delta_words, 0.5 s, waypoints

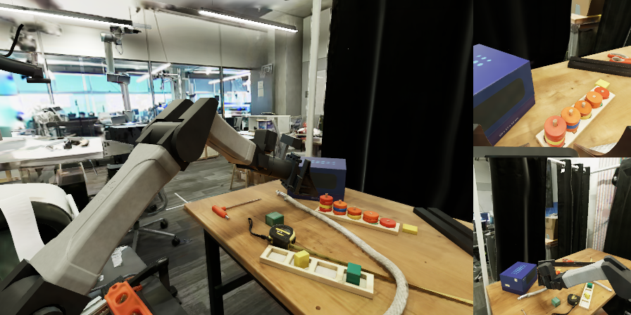R 212 252 664, 94 30 15, 15 2 -99, 54. Camera 330, -1 21 98, 100 3 0

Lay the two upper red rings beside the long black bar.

R right 3 down 23 near 5 tipnear 2 cw 1 tipleft 1 open 1
